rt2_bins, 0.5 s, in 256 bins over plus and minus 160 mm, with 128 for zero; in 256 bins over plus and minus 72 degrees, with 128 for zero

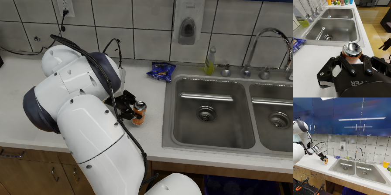R 568 94 278, 5 -80 -60, -100 -7 2, 57. Camera -197 -7 1177, 69 7 -72, 9 -100 0

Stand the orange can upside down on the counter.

0 128 128 122 127 128 128 204
